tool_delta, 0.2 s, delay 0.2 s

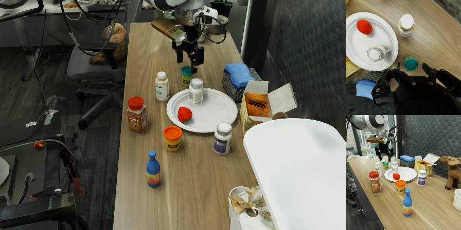R 43 566 911, -1 100 -1, -56 0 83, 73. Camera 635, 0 65 76, 100 1 0

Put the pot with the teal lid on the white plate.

R496500523499499500501
